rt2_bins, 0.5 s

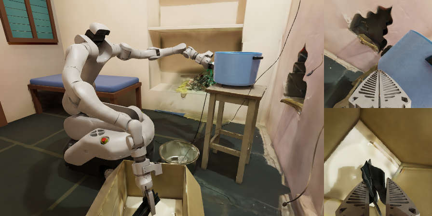R 529 -425 162, 28 -22 -93, 71 -60 36, 52. L 765 478 706, 87 -28 -40, 6 -76 65, 0. Camera 790 -981 899, -32 88 -34, 94 34 0

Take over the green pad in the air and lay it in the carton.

0 129 127 98 128 128 128 225 128 128 129 128 128 128 255
